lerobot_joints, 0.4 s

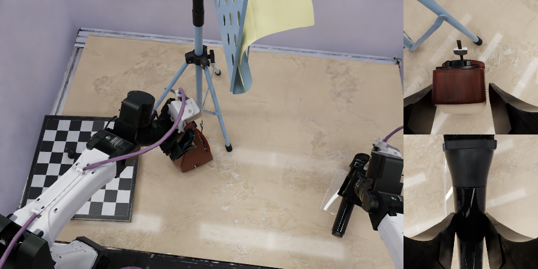R joints -4 67 38 -29 10 14, 257 -343 75, 50 -21 -84, -36 -93 1, 34. L joints -20 80 54 -13 30 20, 330 105 163, 47 -70 -54, -82 -57 2, 60. Camera 0 32 918, 40 4 -91, 11 -99 0
{"right_j1.pos": -4.0, "right_j2.pos": 66.7, "right_j3.pos": 37.9, "right_j4.pos": -29.2, "right_j5.pos": 9.8, "right_j6.pos": 13.8, "right_grip.pos": 39, "left_j1.pos": -20.1, "left_j2.pos": 79.5, "left_j3.pos": 54.3, "left_j4.pos": -13.0, "left_j5.pos": 29.8, "left_j6.pos": 20.4, "left_grip.pos": 69}

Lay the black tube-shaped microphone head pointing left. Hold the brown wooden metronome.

{"right_j1.pos": 4.2, "right_j2.pos": 62.3, "right_j3.pos": 36.8, "right_j4.pos": -27.8, "right_j5.pos": 1.7, "right_j6.pos": 2.1, "right_grip.pos": 0, "left_j1.pos": -17.0, "left_j2.pos": 83.6, "left_j3.pos": 65.1, "left_j4.pos": -29.8, "left_j5.pos": 51.8, "left_j6.pos": 44.3, "left_grip.pos": 21}
